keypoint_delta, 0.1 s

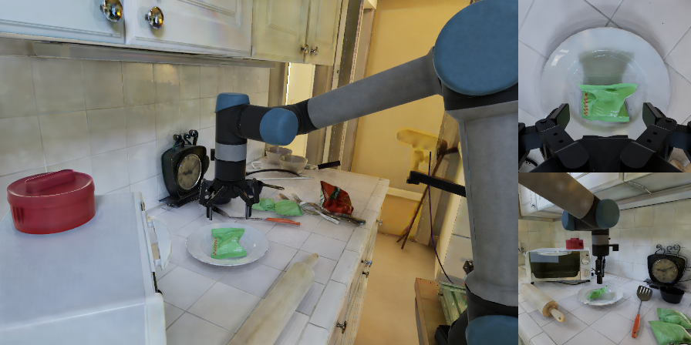R -54 368 759, 1 100 0, 99 -1 17, 85. Camera 461, 2 31 95, 100 -6 0

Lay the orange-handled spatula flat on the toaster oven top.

R499498500496499499505500501
